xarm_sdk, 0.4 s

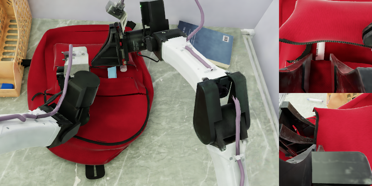R 472 23 137, -15 98 -14, 91 8 -40, 4. L 447 80 76, 94 12 -33, 12 -99 -1, 30. Camera 5 -4 760, 50 -12 -86, -5 -99 12
right.set_servo_cartesian([471.7, 22.7, 136.5, -109.5, -64.6, 26.5])
right.set_gripper_position(35)
left.set_servo_cartesian([447.3, 79.5, 76.3, -177.8, -70.8, 5.0])
left.set_gripper_position(299)

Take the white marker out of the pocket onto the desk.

right.set_servo_cartesian([471.5, 22.7, 136.2, -109.5, -64.6, 26.5])
right.set_gripper_position(0)
left.set_servo_cartesian([450.7, 79.1, 60.7, -175.6, -70.5, 2.2])
left.set_gripper_position(309)
